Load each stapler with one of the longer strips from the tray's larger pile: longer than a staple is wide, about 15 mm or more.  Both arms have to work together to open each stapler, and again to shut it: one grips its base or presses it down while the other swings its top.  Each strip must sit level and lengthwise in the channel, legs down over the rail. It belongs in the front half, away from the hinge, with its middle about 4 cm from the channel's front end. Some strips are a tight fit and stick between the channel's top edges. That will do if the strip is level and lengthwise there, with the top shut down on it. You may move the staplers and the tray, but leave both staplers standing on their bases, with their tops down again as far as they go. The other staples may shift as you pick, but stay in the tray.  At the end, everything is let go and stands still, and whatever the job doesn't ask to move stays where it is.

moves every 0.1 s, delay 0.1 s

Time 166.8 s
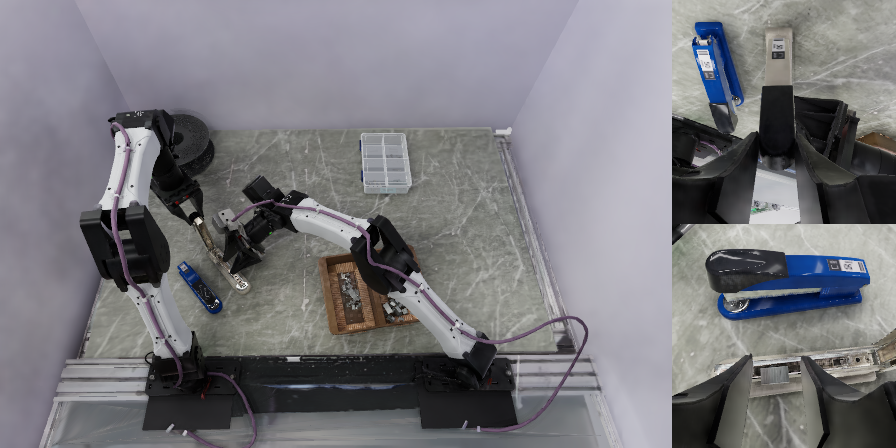C559 R437725354425535444440500580036 L423702377503600492572503569027

R501504500 L494503505502499504490
L494503505502499504490
L494503505502499504490
L494503505502499504490
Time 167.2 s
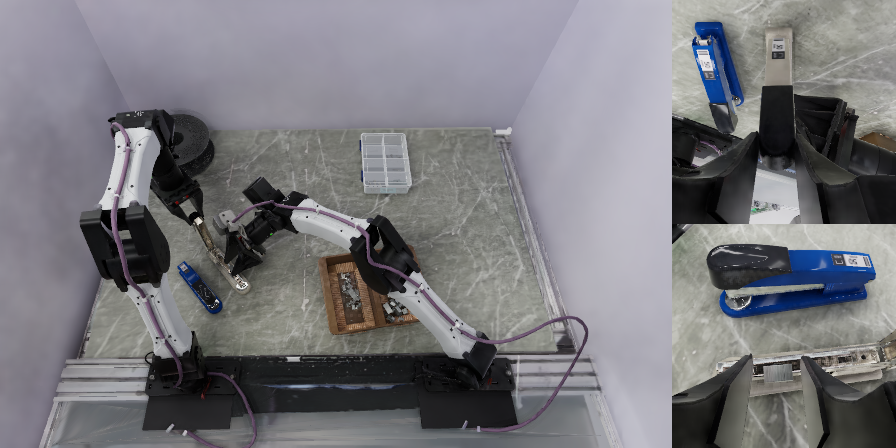C559 R438726353425535444440502580036 L423702377503600492572503569027

L494503505502499504490
R499501501 L494503505502499504490
R499504501 L494503505502499504490
R500506501 L494503505502499504490
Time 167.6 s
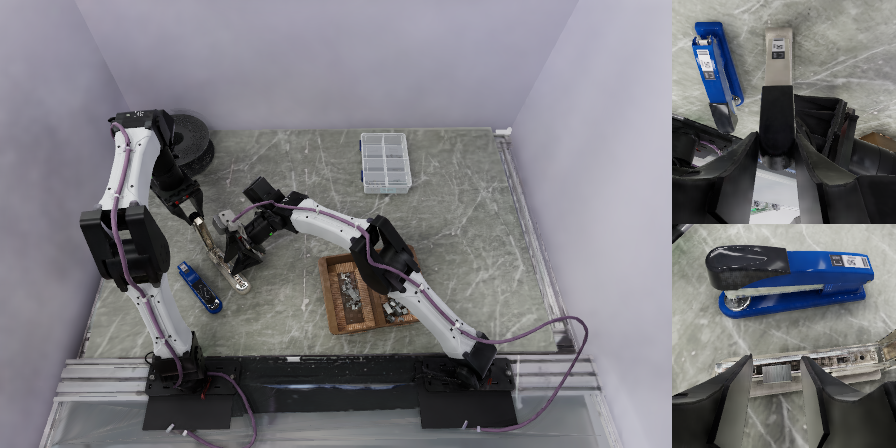C559 R438726354425535444440501580036 L423702377503600492572503569027

R500508500 L494503505502499504490
R500509500 L494503505502499504490
R500508500 L495503505502499504490
R500506500 L494503505502499504490
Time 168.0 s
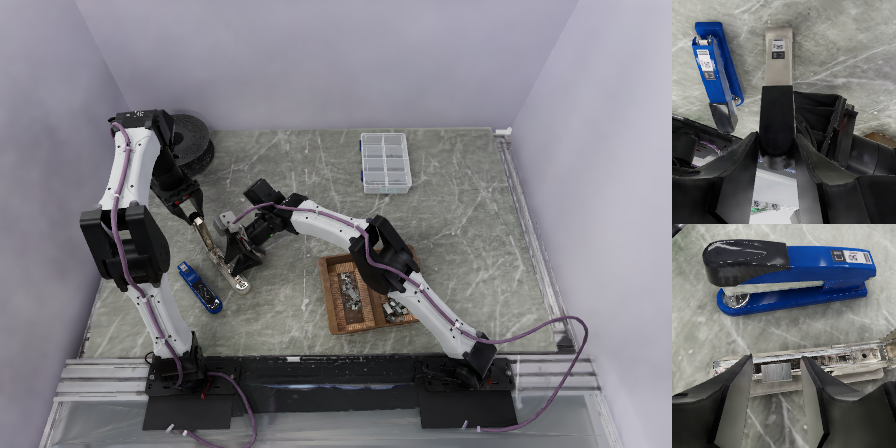C559 R438727354425535444441501580036 L423702377503600492572503569027

R500504500 L494503505502499504490
R500504500 L494503505502499504490
R501504501 L494503505502499504490
R501504501 L494503505502499504490
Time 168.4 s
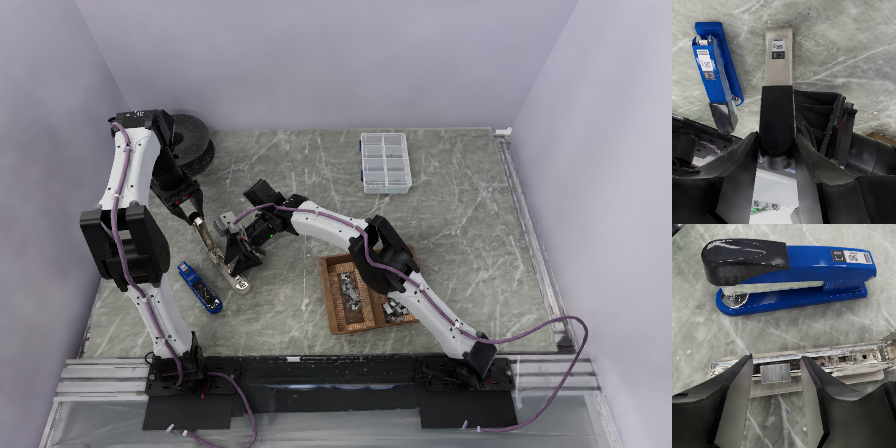C559 R437728354425534444440501580036 L423702377503600492572503569027

R501504501 L494503505502499504490
R501504500 L495503505502499504490
R501503501 L494503505502499504490
R501503501 L494503505502499504490
R501503500 L494503505502499504490
R501503500 L494503505502499504490
R501503500 L494503506502499504490
R501503500 L494503505502499504490
R501503500501500499494 L494503505502499504490
R501503500501500499494 L494503505502499504490
R500503501501500499490 L494503505502499504490
R500503502501500499494 L494503505502499504490
R499503502 L494503505502499504490
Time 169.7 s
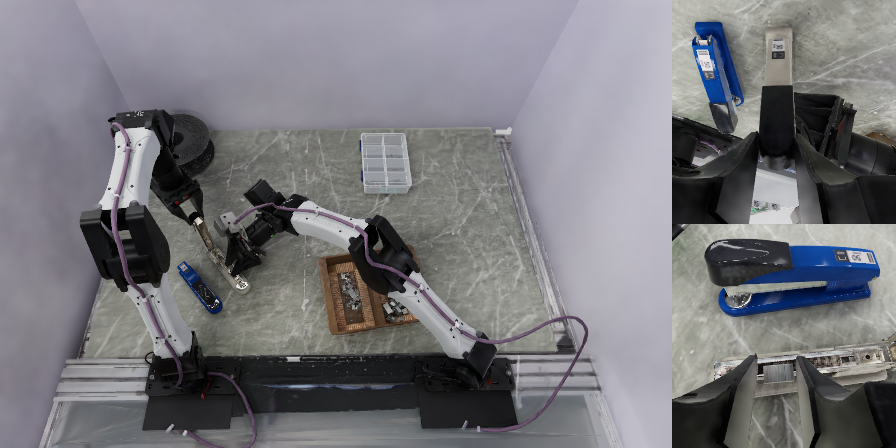C559 R438728353425534443440502580027 L423702377503600492572503569027

R499502503 L494503505502499504490
R499502503 L495503505502499504490
R499502503 L494503505502499504490
R499502502502501500494 L494503505502499504490
